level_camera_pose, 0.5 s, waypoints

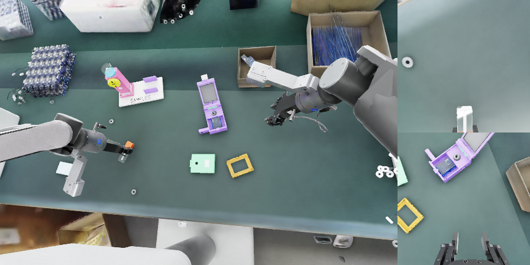R 93 625 273, -37 91 20, 48 0 88, 37. L -382 700 213, 8 99 15, -89 1 45, 24. Camera 737, -17 92 34, 98 18 0
R523656318463591520548500588037 L404675303508599515411501545024

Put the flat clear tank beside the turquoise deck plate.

L425675297516598508452500588011
